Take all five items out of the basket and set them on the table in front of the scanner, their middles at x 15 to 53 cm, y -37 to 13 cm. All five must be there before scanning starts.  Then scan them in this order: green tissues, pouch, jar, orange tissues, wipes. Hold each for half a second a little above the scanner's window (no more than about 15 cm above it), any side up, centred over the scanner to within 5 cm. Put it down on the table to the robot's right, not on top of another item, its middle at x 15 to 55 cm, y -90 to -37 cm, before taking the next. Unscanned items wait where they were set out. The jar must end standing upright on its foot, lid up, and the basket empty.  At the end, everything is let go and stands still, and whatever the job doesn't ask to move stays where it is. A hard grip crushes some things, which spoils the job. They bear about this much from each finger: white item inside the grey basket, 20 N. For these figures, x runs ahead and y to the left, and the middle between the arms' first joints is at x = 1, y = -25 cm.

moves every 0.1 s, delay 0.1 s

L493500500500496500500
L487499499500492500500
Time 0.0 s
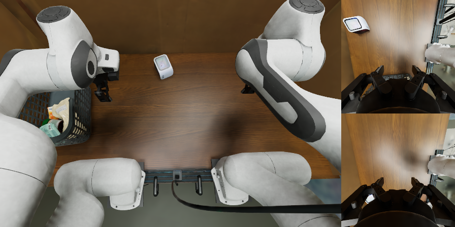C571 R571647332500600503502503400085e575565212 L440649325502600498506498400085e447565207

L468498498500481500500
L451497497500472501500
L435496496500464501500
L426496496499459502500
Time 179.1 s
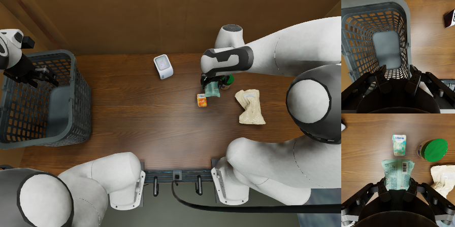C571 R557699351498598479600502503064e578561277 L381641326500600500600500504072e444558226

R548556470501500498490
R534556478
R518548489
R508541496
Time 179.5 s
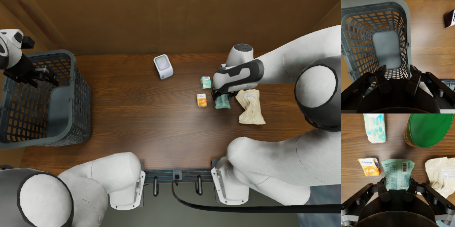C571 R572713342501597477600501505064e584563280 L381641326500600500600500504072e444558226

R502532500e513516527
R500526502e507514523
R500517504
R501510505502501498490
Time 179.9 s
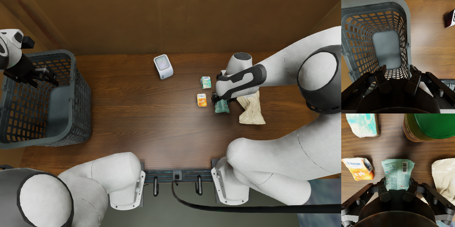C571 R573722340499597476600502504064e589567287 L381641326500600500600500504072e444558226

R502506506502501498521
R504504505503501498521
R504504504503502498521
R504504503502502498514
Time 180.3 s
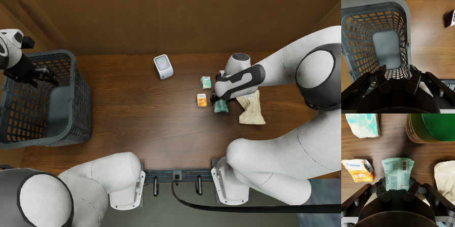C571 R572724340499597476600502505076e589568289 L381641326500600500600500504072e444558226

R503504502
R501503501
R500502501
hold
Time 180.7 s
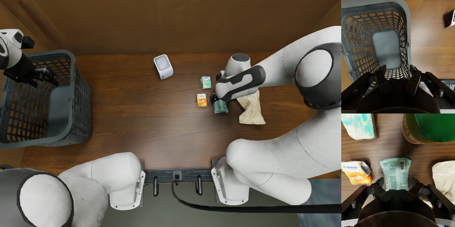C571 R574724341500597478600500503085e589568289 L381641326500600500600500504072e444558226

hold
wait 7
R500493501
R500486503
R500466507
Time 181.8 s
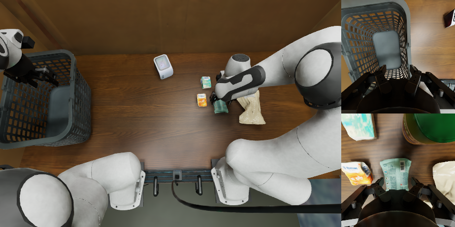C571 R573725341500598478600500503085e589568289 L381641326500600500600500504072e444558226

R500447509
R502431510
R504422509
R505428505
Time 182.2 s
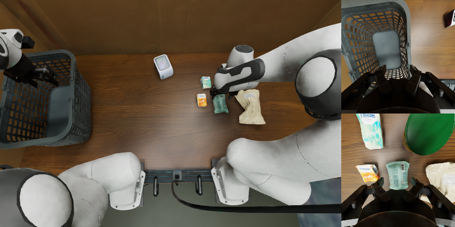C571 R572713346499598479600502502085e585564283 L381641326500600500600500504072e444558226

R504437501
R503455496
R502469493
R501482491498499501500
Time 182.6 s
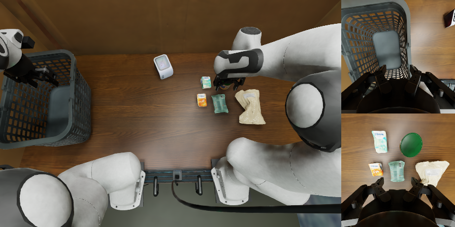C571 R573696350501598481600499502085e575559271 L381641326500600500600500504072e444558226

R500490491497499502500
R499494490497499502500
R499495490497499502500
R498495491497499502500
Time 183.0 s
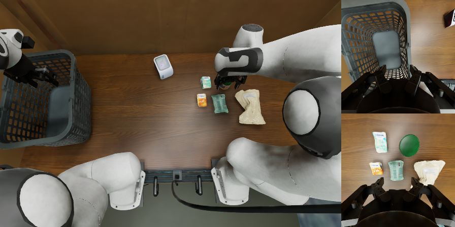C571 R574694350502598481600498503085e573558269 L381641326500600500600500504072e444558226

R498495491497499502500
R499495493
R500496495
R500497497
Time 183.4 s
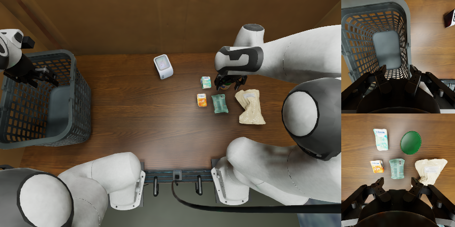C571 R573693348500598478600500503085e573558268 L381641326500600500600500504072e444558226

hold
hold
R500502499
R501502499
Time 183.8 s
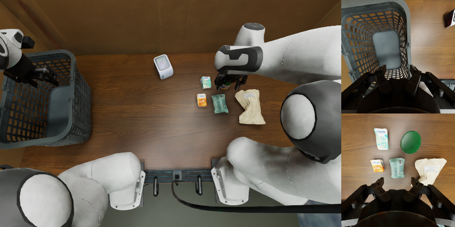C571 R573692348500598478600500504085e572558267 L381641326500600500600500504072e444558226

R501502499
R500502500
hold
hold
hold
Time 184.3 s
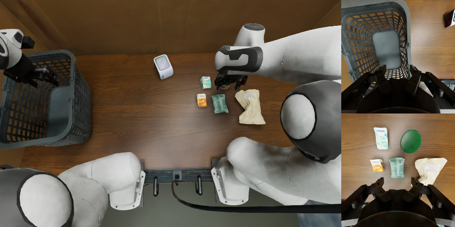C571 R573692348500598478600500504085e572558267 L381641326500600500600500504072e444558226

hold
hold
hold
hold
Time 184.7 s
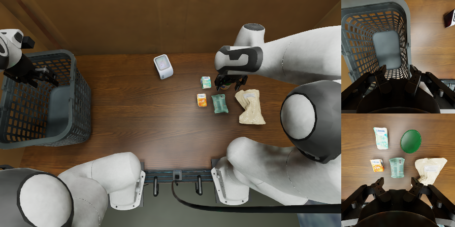C571 R573692348500598478600500504085e572558267 L381641326500600500600500504072e444558226

hold
hold
hold
hold
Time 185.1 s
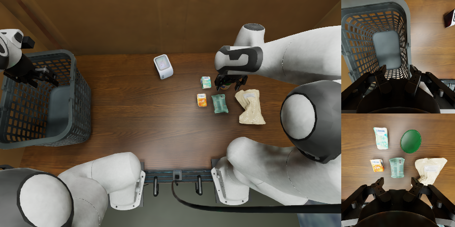C571 R573692348500598478600500504085e572558267 L381641326500600500600500504072e444558226

hold
hold
hold
hold
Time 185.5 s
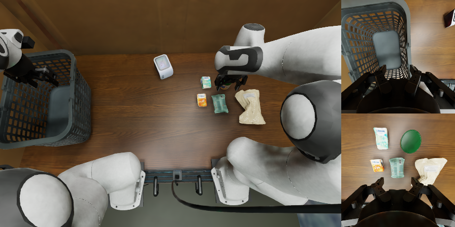C571 R573692348500598478600500504085e572558267 L381641326500600500600500504072e444558226

done
